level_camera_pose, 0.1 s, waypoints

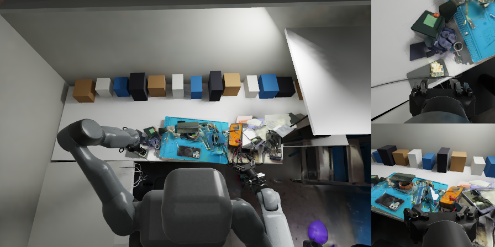R 299 1175 274, -25 57 78, 95 2 30, 89. L -314 1286 336, -2 100 2, 88 3 -48, 59. Camera 1382, -1 92 39, 100 1 0
R575794319475557578595502530089 L422822334498600502588503452059

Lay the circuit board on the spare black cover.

L421822333497600502588503452060
